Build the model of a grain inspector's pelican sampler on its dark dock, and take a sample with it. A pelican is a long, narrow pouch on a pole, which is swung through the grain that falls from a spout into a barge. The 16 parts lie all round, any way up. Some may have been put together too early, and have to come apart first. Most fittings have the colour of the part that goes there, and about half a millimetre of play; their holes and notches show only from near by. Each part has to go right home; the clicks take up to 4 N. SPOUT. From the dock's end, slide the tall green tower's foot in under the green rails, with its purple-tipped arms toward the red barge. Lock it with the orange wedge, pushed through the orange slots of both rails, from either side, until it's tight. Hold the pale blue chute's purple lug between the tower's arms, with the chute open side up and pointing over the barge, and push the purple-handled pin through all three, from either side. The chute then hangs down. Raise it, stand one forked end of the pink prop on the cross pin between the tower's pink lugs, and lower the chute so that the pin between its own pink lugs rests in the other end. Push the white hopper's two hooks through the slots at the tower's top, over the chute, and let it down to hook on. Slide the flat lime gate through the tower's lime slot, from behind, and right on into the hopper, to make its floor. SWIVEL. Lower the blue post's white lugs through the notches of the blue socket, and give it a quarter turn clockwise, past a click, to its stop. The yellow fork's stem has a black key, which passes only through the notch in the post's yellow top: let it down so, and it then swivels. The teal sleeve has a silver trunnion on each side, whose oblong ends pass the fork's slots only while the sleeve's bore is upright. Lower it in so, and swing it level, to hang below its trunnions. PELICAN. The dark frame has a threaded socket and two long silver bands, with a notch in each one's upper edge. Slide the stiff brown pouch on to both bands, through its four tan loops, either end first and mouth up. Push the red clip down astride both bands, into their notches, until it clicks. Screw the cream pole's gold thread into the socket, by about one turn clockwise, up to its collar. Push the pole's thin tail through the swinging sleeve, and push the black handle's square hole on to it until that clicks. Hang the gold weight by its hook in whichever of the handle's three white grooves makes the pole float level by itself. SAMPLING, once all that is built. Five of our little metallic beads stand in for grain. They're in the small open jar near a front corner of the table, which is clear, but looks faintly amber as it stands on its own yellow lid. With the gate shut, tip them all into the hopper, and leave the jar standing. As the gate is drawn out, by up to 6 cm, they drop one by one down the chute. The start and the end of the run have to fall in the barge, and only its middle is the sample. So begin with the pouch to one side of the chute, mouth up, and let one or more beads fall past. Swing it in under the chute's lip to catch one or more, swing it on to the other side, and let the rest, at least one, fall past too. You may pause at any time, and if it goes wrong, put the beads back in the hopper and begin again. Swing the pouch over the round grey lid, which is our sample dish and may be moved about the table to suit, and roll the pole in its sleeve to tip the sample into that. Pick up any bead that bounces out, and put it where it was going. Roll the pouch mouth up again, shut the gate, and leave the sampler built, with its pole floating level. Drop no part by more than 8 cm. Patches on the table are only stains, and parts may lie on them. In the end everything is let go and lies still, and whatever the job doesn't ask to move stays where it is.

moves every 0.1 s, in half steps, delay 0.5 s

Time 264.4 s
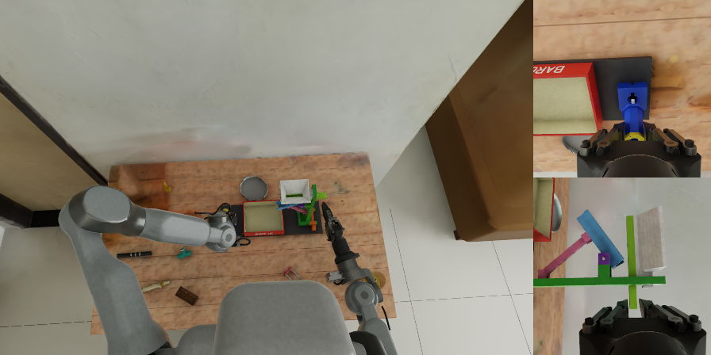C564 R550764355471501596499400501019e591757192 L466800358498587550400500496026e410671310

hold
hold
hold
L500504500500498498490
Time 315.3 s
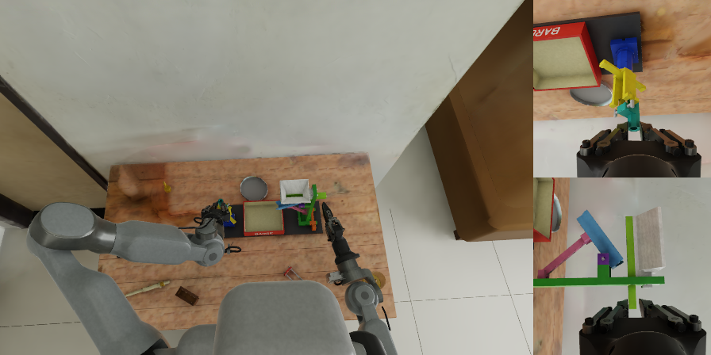C564 R550764355471501596499400501019e591757192 L463779362502570572400501503017e393673300

L499508492
L499510490492500501490
L500510488488502502490
L497510490492500501490
L495514491
L497516492
L497518492
L497516490
L498516488
L498516486
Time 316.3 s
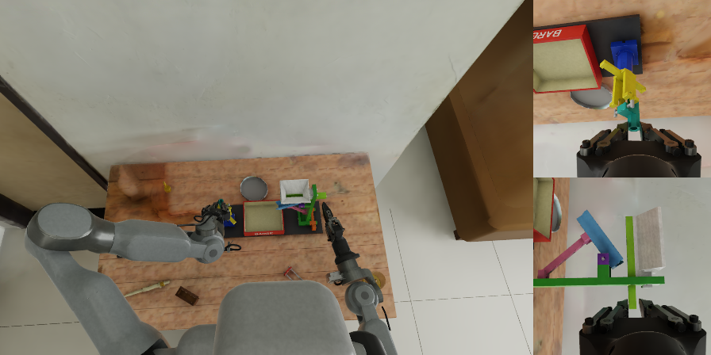C564 R550764355471501596499400501019e591757192 L464779362503572569400500503017e393672300

L498516486
L498516486
L498516486
L498516486
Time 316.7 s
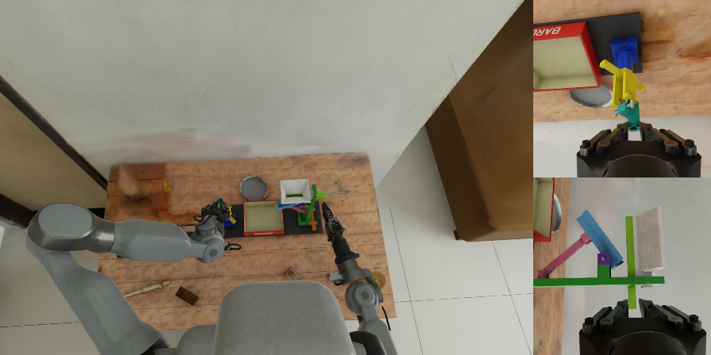C564 R550764355471501596499400501019e591757192 L463779363502571570400501503017e393673300

L498516486
L498510486
L498504486
L498506488
L497506492
L499506492
L499506492
L499506492
L499506492
L499506494
L499506494
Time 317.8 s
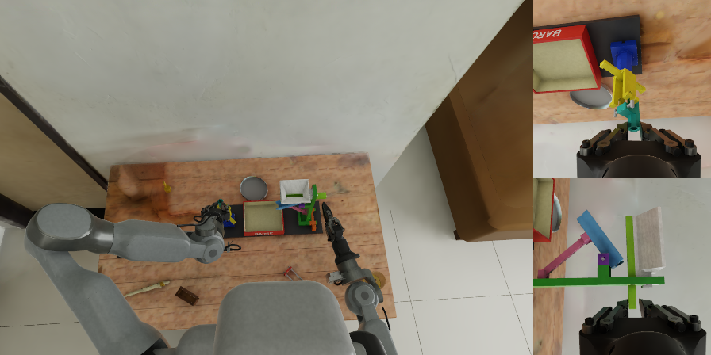C564 R550764355471501596499400501019e591757192 L463779362502572569400501503017e393672300

L499508490
L498508486497500504490
L498510488
L499514490
L499514490
L499514490
L500514488
L498514486
L496514487
L494514487
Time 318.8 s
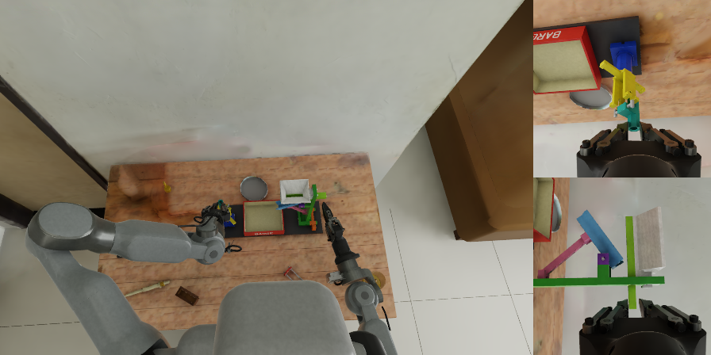C564 R550764355471501596499400501019e591757192 L463779361502572569400500503017e393672300

L495514489
L495514491
L497514492
L499514492
L501512490
L502512488
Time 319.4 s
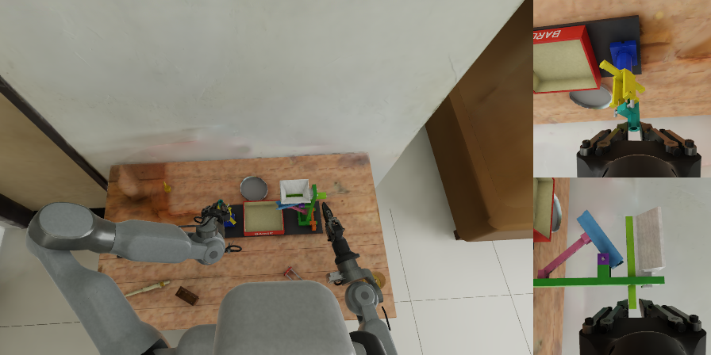C564 R550764355471501596499400501019e591757192 L463779361502572570400500503017e393672300

L500514486
L498514484
L498516486
L496518487
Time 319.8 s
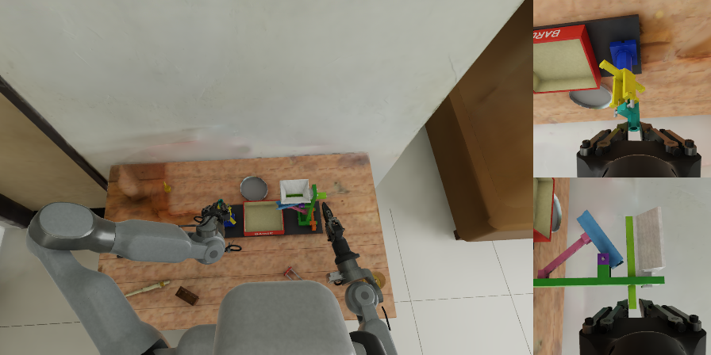C564 R550764355471501596499400501018e591757192 L463779362502572570400499503017e393672300

L496518487e492512497
L496516487
L498516486
L498516486
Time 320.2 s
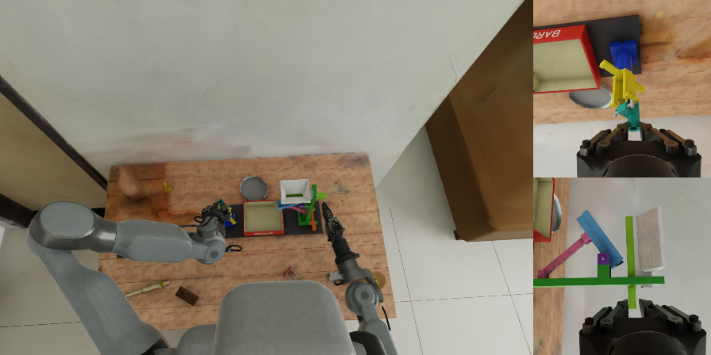C564 R550764355471501596499400501018e591757192 L463779362501572570400499503017e393672301

L498516488
L498516488
L496516485
L496516485
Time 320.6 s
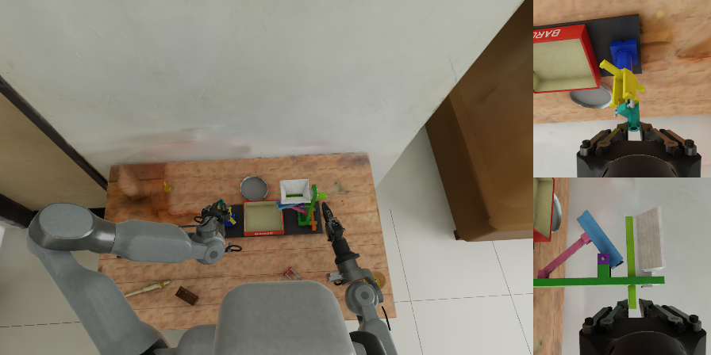C564 R550764355471501596499400501018e591757192 L463779362502571570400500503017e393673300

L498510488
L498504488
L498506488
L497506490
L497506492
L497508492
L497508492
L497508492
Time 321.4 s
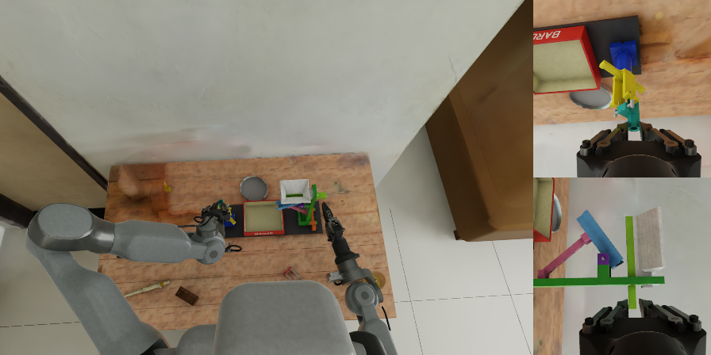C564 R550764355471501596499400501018e591757192 L463779361501572569400499503017e392673300

L497508492
L499508492
L497510490496500499490
L496512487
L496514487
L498516488
L498516488
L498516486
L496516483
L494514483
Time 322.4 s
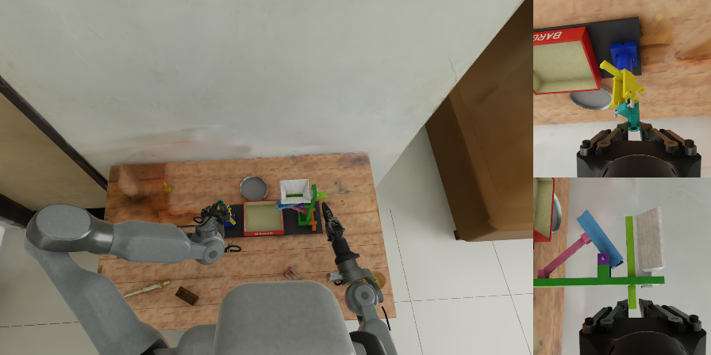C564 R550764355471501596499400501018e591757192 L463779361502572569400500503017e392673300

L492514485494502501490
L491516489494502501490
L493516491
L493516493
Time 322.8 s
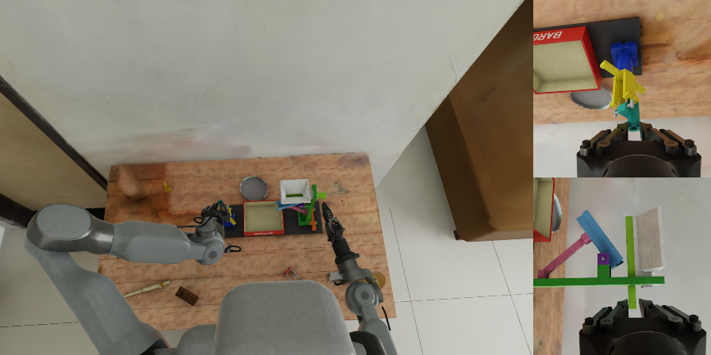C564 R550764355471501596499400501018e591757192 L463779361502572569400500503017e392673300

L495516491
L499514492
L500514488
L500514486
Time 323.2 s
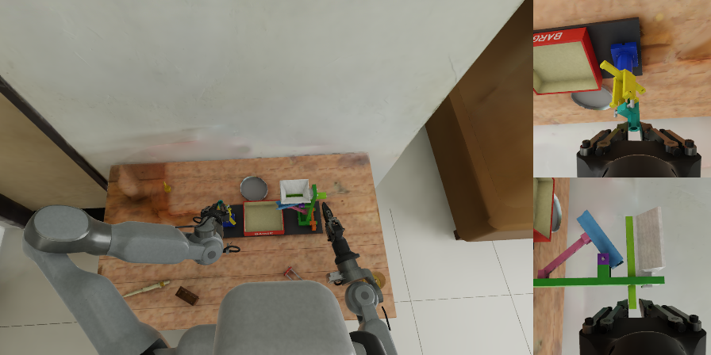C564 R550764355471501596499400501018e591757192 L463779361503572569400501504017e391673299

L500514484
L500514482
L500514482
L498514482
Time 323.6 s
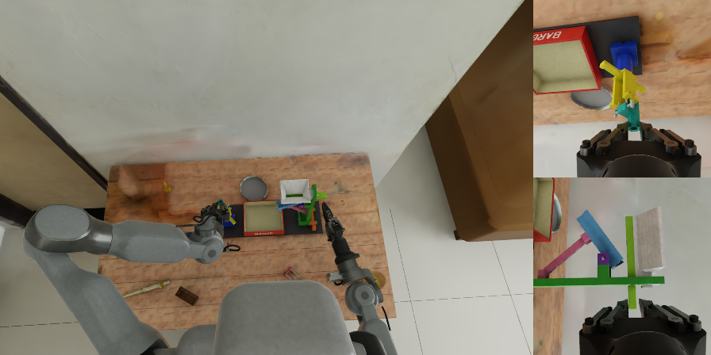C564 R550764355471501596499400501018e591757192 L463779361503572569400500504017e391673299

L496516483
L494516483
L496518487
L497520490
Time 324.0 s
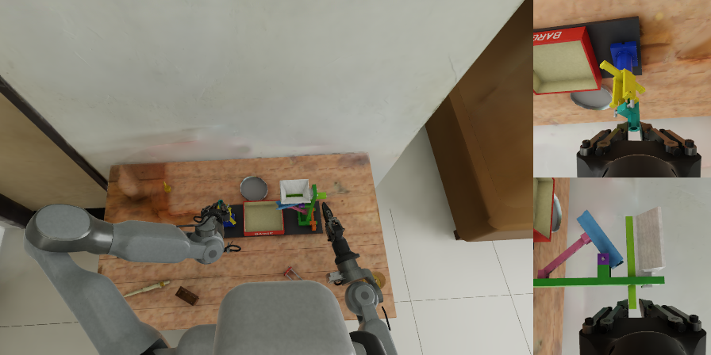C564 R550764355471501596499400501018e591757192 L463779361502572569400500503017e392673299

L495520489
L496518485
L496518485
L496518485
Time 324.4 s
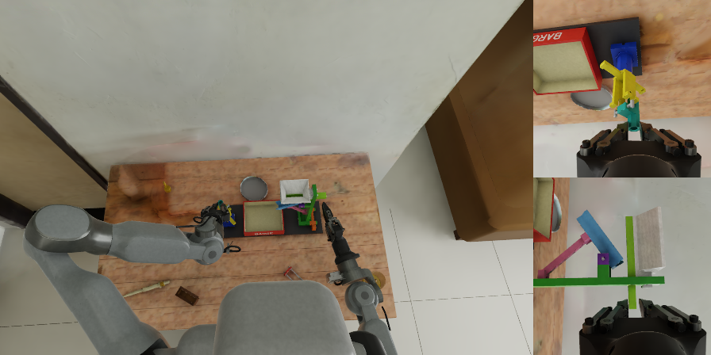C564 R550764355471501596499400501018e591757192 L463779361503572569400500504017e392673299

L496518483
L496518483
L496518485
L496518485
L496512485
L496506485
L498506486
L498508488
L497508490
L497508490
L497508490
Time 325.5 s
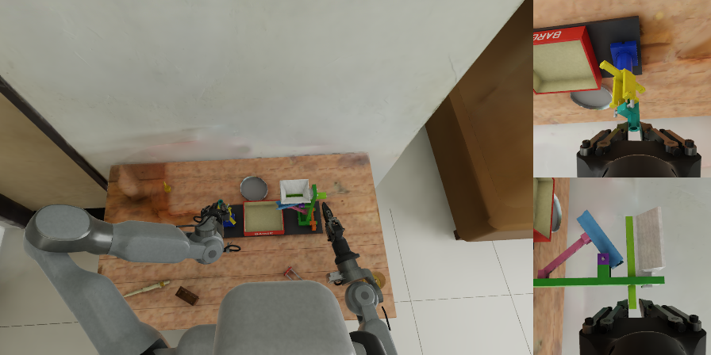C564 R550764355471501596499400501018e591757192 L463779361503572569400500504017e392673299

L497508492
L497508492
L497508492
L497510490
L496514487
L496514487
L498514488
L494514487
L492514487
L491514489
L493514491
